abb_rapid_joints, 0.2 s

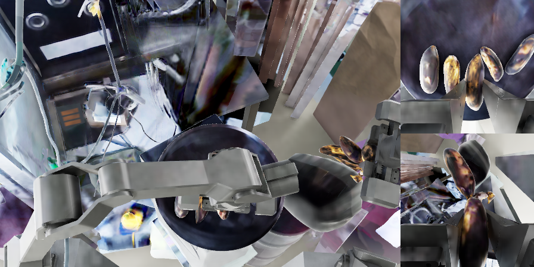R joints -16 67 56 -65 -12 87, 228 -335 146, 28 14 -95, -94 22 -24, 26. L joints -73 121 95 -64 -13 -72, 156 -64 58, 21 6 -98, 0 -100 -6, 21. Camera -81 -28 810, 46 3 -89, 6 -100 0
T_ROB_R: MoveAbsJ [-16.0,67.5,56.4,-65.4,-12.2,87.3], vmax, fine, tool0;
T_ROB_R: g_MoveTo 25.5;
T_ROB_L: MoveAbsJ [-72.8,120.8,95.0,-63.9,-12.8,-72.4], vmax, fine, tool0;
T_ROB_L: g_MoveTo 20.9;

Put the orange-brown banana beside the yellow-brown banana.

T_ROB_R: g_MoveTo 23.6;
T_ROB_L: MoveAbsJ [-72.8,121.8,93.2,-61.3,-12.8,-73.1], vmax, fine, tool0;
T_ROB_L: g_MoveTo 20.1;
